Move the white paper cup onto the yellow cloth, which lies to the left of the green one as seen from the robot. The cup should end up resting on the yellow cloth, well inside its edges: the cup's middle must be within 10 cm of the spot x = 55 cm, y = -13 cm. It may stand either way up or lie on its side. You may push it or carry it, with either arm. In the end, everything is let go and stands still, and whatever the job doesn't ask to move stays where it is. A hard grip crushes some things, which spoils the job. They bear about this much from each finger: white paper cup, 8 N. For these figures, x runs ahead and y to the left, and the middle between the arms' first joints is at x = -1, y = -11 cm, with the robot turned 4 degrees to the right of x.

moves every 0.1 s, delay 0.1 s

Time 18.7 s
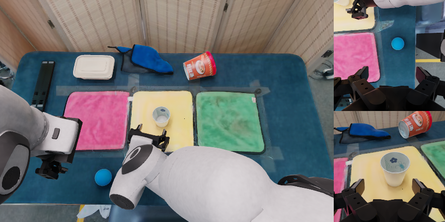C566 R481693319518557580597503476085e530565232 L428645283498600501491501400085e419562163

R509492491498502497500
R507496493498502497500
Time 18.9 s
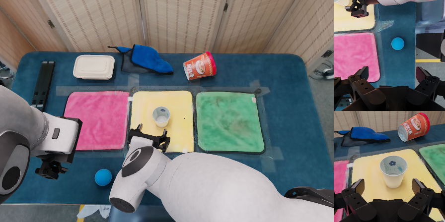C566 R482693318518556581597503476085e531564230 L428645283498600501491501400085e419562163

R506495494498502497500
R505494495
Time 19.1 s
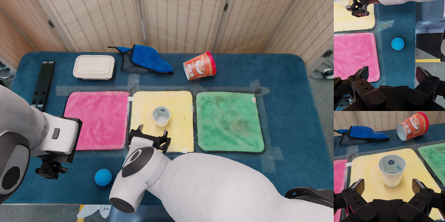C566 R482693317519557580597501475085e531564230 L428645283498600501491501400085e419562163

R503493496
R501493497
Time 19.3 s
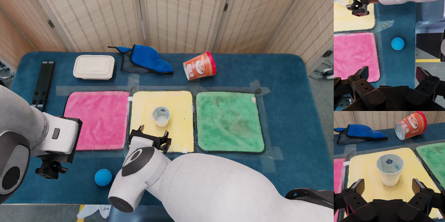C566 R483693317521558579597500474085e531564229 L428645283498600501491501400085e419562163

R500495497
R499498498
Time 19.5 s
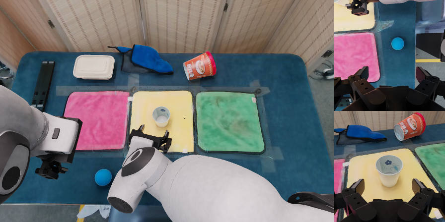C566 R483691317521557579597500474085e531563228 L428645283498600501491501400085e419562163

hold
hold
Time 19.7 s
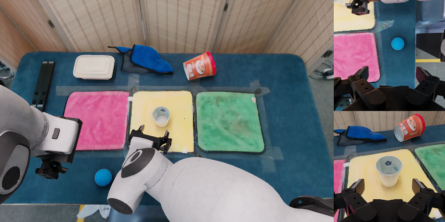C566 R483691316521557579597500475085e531563228 L428645283498600501491501400085e419562163

R499502501
R499502501
R499502501
R499502501
R499502501
R499502501
R499502501
R499502501
R499502501
R499502501
R499502501
R499502501
R499502501
R499502501
R499502501
R500502501
R500502501
R500502501
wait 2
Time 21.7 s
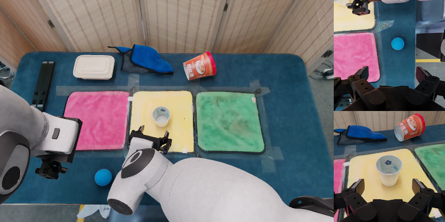C566 R483691316521557579597499475085e531563228 L428645283498600501491501400085e419562163

hold
hold
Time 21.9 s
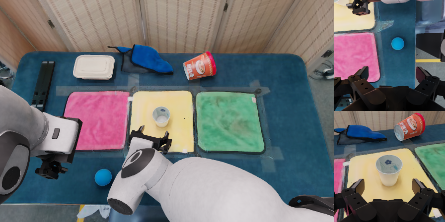C566 R483692316521557579597499475085e531563228 L428645283498600501491501400085e419562163

done
